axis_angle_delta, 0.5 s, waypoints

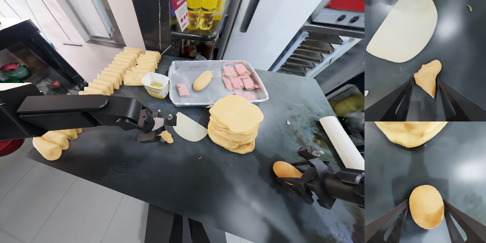R 237 -324 17, 31 21 -93, 56 -83 0, 69. L 375 104 13, 0 -37 -93, -100 0 0, 50. Base. Camera 218 25 395, 50 0 -87, 0 -100 0

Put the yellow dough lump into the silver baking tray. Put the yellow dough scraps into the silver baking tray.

right position: 0.1 -0.1 0.0; rotation: -0.03 -0.15 -0.99 0.3; gripper: 5.6
left position: 0.1 -0.1 0.1; rotation: -0.13 -0.98 -0.15 0.2; gripper: 3.6
base: 0.0 0.0 0.0
